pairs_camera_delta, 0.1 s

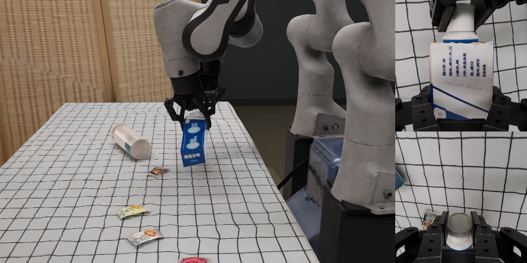R 0 -54 1238, -20 98 -7, 98 20 7, 24. L -3 -16 1166, 21 87 44, 98 -16 -14, 50. Camera 438, 0 -96 -29

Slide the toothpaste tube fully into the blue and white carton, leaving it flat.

R: position x=+0 y=-1 z=+0 rotation rx=-0.1 ry=+0.0 rz=-0.1 grip=-18 | L: position x=+0 y=+0 z=+0 rotation rx=+0.1 ry=-0.1 rz=-0.1 grip=-40
